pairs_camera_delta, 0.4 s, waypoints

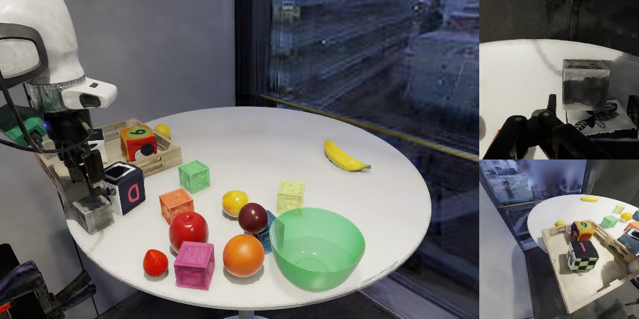R -298 54 642, 0 87 49, -74 -33 59, 74. Camera 448, 0 -88 -48

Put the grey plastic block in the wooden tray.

position x=+0 y=+53 z=+30 rotation rx=-0.2 ry=+0.1 rz=+0.0 grip=+1
